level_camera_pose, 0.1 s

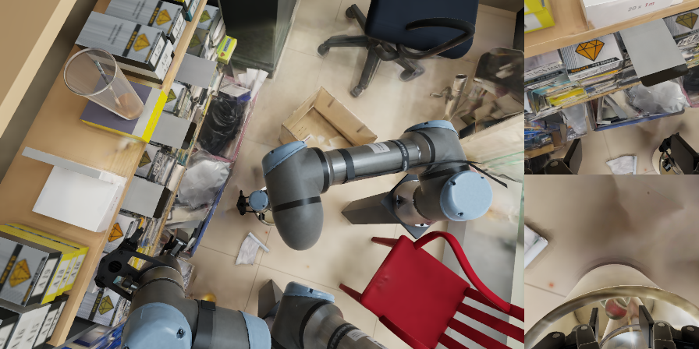R -4 1239 98, 4 100 1, -7 0 100, 45. L -229 593 -60, -35 91 24, 55 0 84, 87. Camera 1410, 0 98 21, 100 0 0
R499810274504600501493500600045 L443648235465591524555500584087

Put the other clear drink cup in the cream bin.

R499810274503600500493500600045 L443648235465590524555500583088
